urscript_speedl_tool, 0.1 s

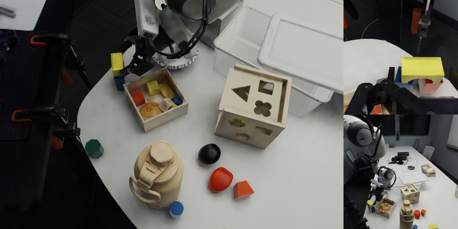R -134 574 456, -78 61 -12, -15 0 99, 80. Camera 663, 0 89 46, 100 -1 0

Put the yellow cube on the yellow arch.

speedl(in_tool([0.036, -0.005, -0.085, 0.00, -0.05, 0.09]), a=5)
rq_move(21)
